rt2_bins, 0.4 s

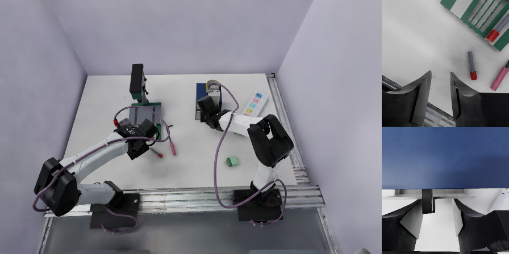R 396 -125 78, 76 -7 -65, -6 -100 4, 46. L 200 215 102, 42 31 -85, 59 -81 -1, 33. Camera -184 -2 954, 51 -2 -86, -3 -100 1

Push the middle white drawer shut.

0 127 128 128 127 128 128 119 126 168 146 131 124 95 155
